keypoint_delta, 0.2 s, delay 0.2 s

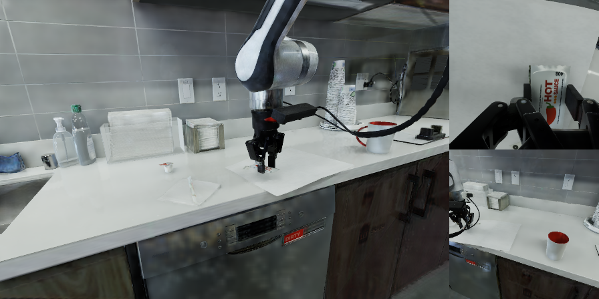R 112 229 589, 3 100 0, -77 2 -64, 42. Camera 270, -1 28 96, 100 4 0

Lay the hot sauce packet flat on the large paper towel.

R514514507485502496504499503
